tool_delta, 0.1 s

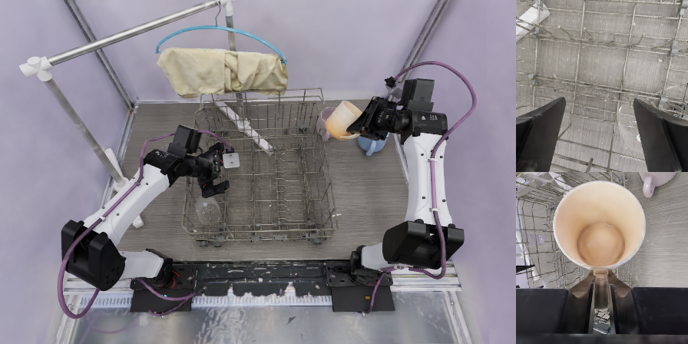R 263 646 514, -37 64 67, 84 54 -4, 14. L -129 773 429, 65 72 24, 16 19 -97, 86. Camera 953, -2 87 50, 100 2 0

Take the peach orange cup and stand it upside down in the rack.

R492446497511487517486 L523469509511517503501
